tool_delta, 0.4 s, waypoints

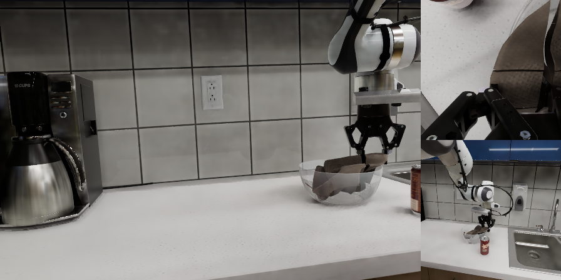R 418 146 736, 0 100 -1, -96 0 28, 47. Camera 244, 0 10 100, 100 5 0

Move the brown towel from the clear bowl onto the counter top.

R502499497500500500501
